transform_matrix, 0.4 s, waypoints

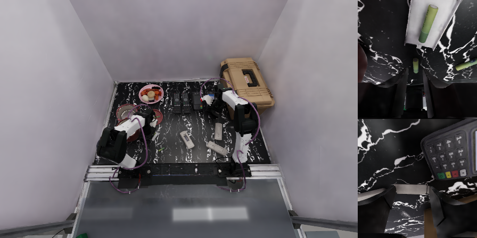R 396 -241 35, 10 18 -98, 89 -46 0, 61. L 184 242 32, -4 1 -100, -30 -95 0, 28. Camera -179 32 952, 50 0 -86, -1 -100 0
right matrix: 0.448 0.889 0.096 0.396 0.870 -0.458 0.183 -0.241 0.206 0.002 -0.978 0.035; gripper: 0.061
left matrix: 0.953 -0.301 -0.042 0.184 -0.301 -0.954 0.013 0.242 -0.044 0.001 -0.999 0.032; gripper: 0.028

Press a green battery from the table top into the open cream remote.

right matrix: 0.448 0.889 0.095 0.396 0.870 -0.458 0.184 -0.241 0.207 0.001 -0.978 0.035; gripper: 0.056
left matrix: 0.953 -0.302 -0.037 0.183 -0.302 -0.953 0.011 0.242 -0.039 0.001 -0.999 0.023
